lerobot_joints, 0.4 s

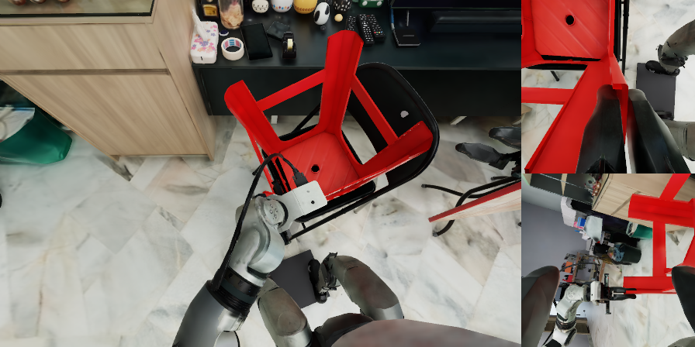R joints -1 -60 -46 27 107 92 15, 261 -268 546, 71 69 -12, 12 -29 -95, 75. L joints -46 38 -48 -6 -8 47 -57, 290 30 384, 10 -51 -85, -99 -5 -9, 5. Camera 210 140 888, 34 -13 -93, -34 -94 1
{"right_j1.pos": -1.1, "right_j2.pos": -60.0, "right_j3.pos": -45.6, "right_j4.pos": 27.4, "right_j5.pos": 107.3, "right_j6.pos": 92.1, "right_j7.pos": 15.4, "right_grip.pos": 99, "left_j1.pos": -45.8, "left_j2.pos": 37.7, "left_j3.pos": -48.3, "left_j4.pos": -5.7, "left_j5.pos": -7.9, "left_j6.pos": 47.1, "left_j7.pos": -56.6, "left_grip.pos": 7}

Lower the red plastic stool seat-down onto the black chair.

{"right_j1.pos": -1.1, "right_j2.pos": -60.0, "right_j3.pos": -45.6, "right_j4.pos": 27.4, "right_j5.pos": 107.3, "right_j6.pos": 92.1, "right_j7.pos": 15.4, "right_grip.pos": 100, "left_j1.pos": -52.0, "left_j2.pos": 31.2, "left_j3.pos": -50.9, "left_j4.pos": -4.2, "left_j5.pos": -7.3, "left_j6.pos": 55.8, "left_j7.pos": -56.4, "left_grip.pos": 0}
